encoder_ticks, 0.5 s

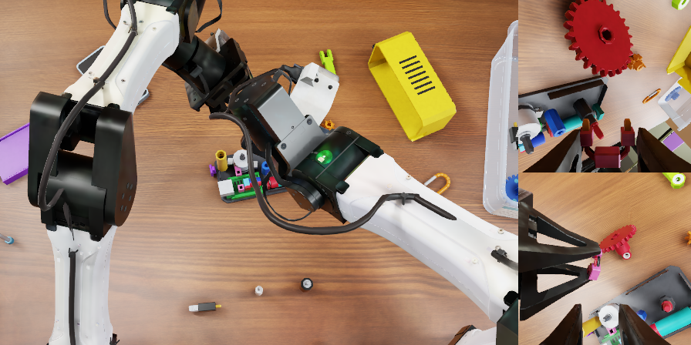R joints 44 94 68 -29 21 61, 340 -2 159, 63 13 -77, -29 -88 -38, 22. L joints -16 132 109 -68 43 -36, 396 27 96, -19 -65 -73, 43 -72 54, 32. Camera 19 35 906, 31 -2 -95, -1 -100 1
2551,3114,2821,1716,2282,2747,22,1869,3546,3283,1272,2533,1640,32

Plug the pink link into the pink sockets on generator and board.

2552,3116,2837,1712,2296,2750,21,1881,3450,3169,1345,2633,1469,0
